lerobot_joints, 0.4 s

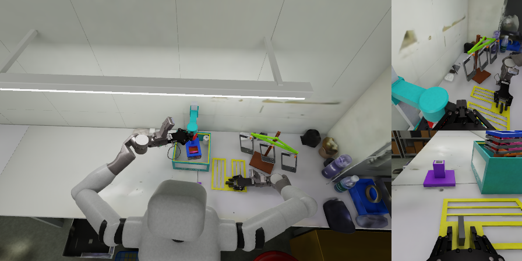R joints 65 62 -122 -62 77 -52 66, 343 -256 20, 5 94 -34, 100 -5 0, 33. L joints -53 47 51 -109 -63 30 -20, 476 -20 323, 37 -90 -25, -93 -38 -1, 0. Camera -126 -46 1235, 57 1 -82, 3 -100 1
{"right_j1.pos": 64.9, "right_j2.pos": 61.6, "right_j3.pos": -122.5, "right_j4.pos": -61.8, "right_j5.pos": 76.6, "right_j6.pos": -52.3, "right_j7.pos": 65.9, "right_grip.pos": 47, "left_j1.pos": -53.3, "left_j2.pos": 46.9, "left_j3.pos": 51.4, "left_j4.pos": -108.8, "left_j5.pos": -62.8, "left_j6.pos": 30.0, "left_j7.pos": -20.1, "left_grip.pos": 0}

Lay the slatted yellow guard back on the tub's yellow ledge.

{"right_j1.pos": 64.7, "right_j2.pos": 61.3, "right_j3.pos": -122.6, "right_j4.pos": -61.8, "right_j5.pos": 76.4, "right_j6.pos": -52.5, "right_j7.pos": 65.5, "right_grip.pos": 45, "left_j1.pos": -50.2, "left_j2.pos": 47.3, "left_j3.pos": 53.5, "left_j4.pos": -107.8, "left_j5.pos": -60.1, "left_j6.pos": 26.4, "left_j7.pos": -20.5, "left_grip.pos": 0}
